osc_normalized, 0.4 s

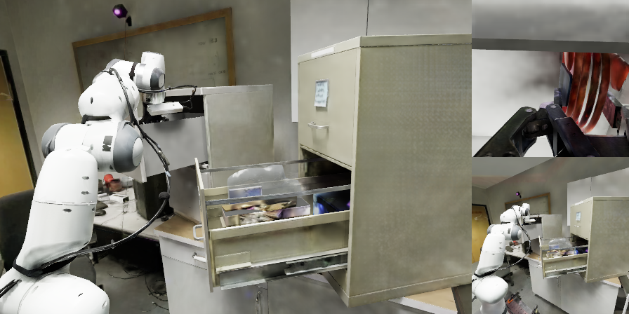R 582 346 479, 7 28 -96, -97 23 -1, 43. Camera -174 -568 662, 81 54 -24, 54 -84 -6

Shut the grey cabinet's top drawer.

[0.000, 0.001, 0.002, 0.002, -0.004, 0.000, -0.58]
